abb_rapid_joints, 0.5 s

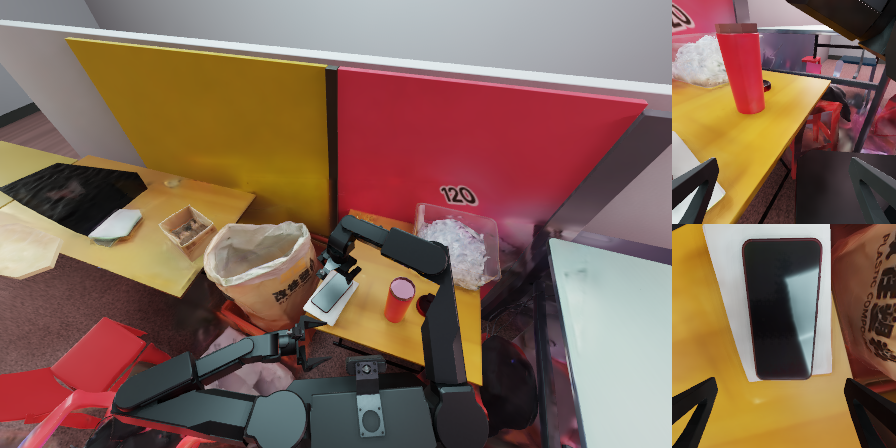R joints -116 1 112 -60 -96 84 56, 430 42 107, -9 7 -99, 68 73 -1, 99. L joints 82 -78 -93 142 78 -20 -1, 209 95 96, 10 -99 -12, -100 -10 -1, 99. Camera -68 70 942, 66 -3 -75, -6 -100 -1
T_ROB_R: MoveAbsJ [-116.4,1.5,112.2,-60.2,-95.8,83.9,55.6], vmax, fine, tool0;
T_ROB_R: g_MoveTo 99.1;
T_ROB_L: MoveAbsJ [81.9,-77.8,-93.2,141.9,77.7,-19.6,-1.0], vmax, fine, tool0;
T_ROB_L: g_MoveTo 98.8;

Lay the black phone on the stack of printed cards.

Stop;
